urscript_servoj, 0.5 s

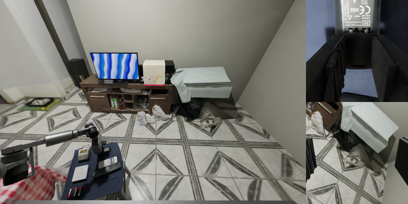R joints 156 12 -52 -108 107 128 8, 350 -515 763, 88 1 -47, 31 -77 57, 72. L joints 53 68 -40 -63 -49 67 22, 533 421 35, 6 7 -100, -93 -37 -8, 22. Base. Camera 80 1 822, 81 1 -58, 0 -100 -1
servoj([2.7295, 0.2037, -0.9124, -1.8788, 1.8743, 2.2284, 0.1329]) # right
rq_move(1) # right
servoj([0.9229, 1.1843, -0.6971, -1.1053, -0.8471, 1.1761, 0.3772]) # left
rq_move(178) # left
set_base([0.000, 0.000, 0.0000])

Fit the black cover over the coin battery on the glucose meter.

servoj([0.9229, 1.1928, -0.6930, -1.0880, -0.8457, 1.1636, 0.3796]) # left
rq_move(196) # left
set_base([0.000, 0.000, -0.0007])
